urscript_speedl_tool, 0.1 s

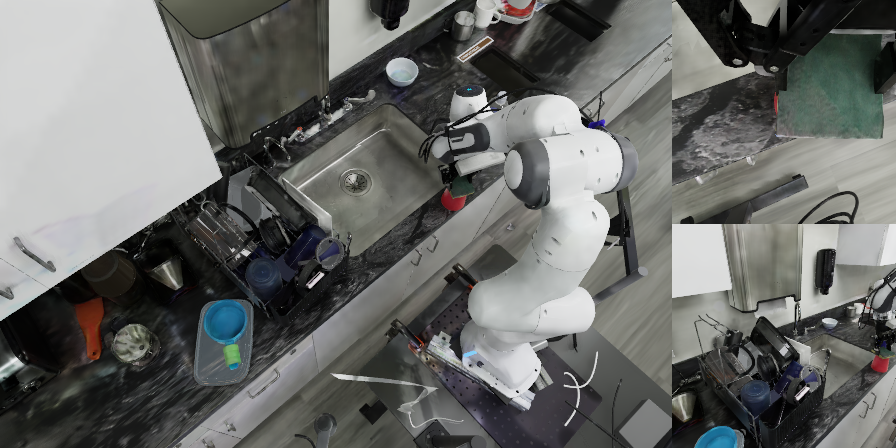R 381 1251 776, 13 97 -22, 95 -5 32, 62. Camera 1491, 0 89 46, 100 0 0

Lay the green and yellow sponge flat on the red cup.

speedl(in_tool([0.009, 0.004, 0.009, 0.00, 0.00, 0.00]), a=5)
rq_move(1)
